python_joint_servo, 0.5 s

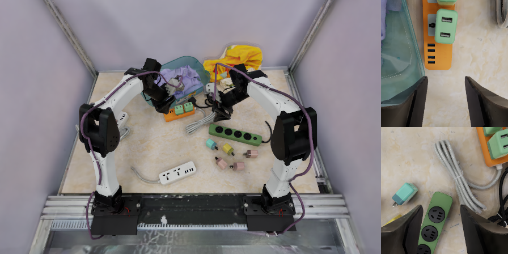R joints 16 109 92 -60 -46 -72, 351 -101 146, -6 74 -67, 100 7 -1, 51. L joints -19 119 104 -56 23 45, 418 119 111, 15 -46 -87, -93 -37 3, 48. Camera -112 -22 857, 49 3 -87, 0 -100 -3
right.servo_j([0.284, 1.895, 1.604, -1.054, -0.801, -1.265])
right.gripper.move(0.051)
left.servo_j([-0.327, 2.080, 1.818, -0.979, 0.396, 0.792])
left.gripper.move(0.048)

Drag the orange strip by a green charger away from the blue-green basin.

right.servo_j([0.284, 1.895, 1.603, -1.054, -0.801, -1.265])
left.servo_j([-0.333, 2.077, 1.811, -0.925, 0.448, 0.820])
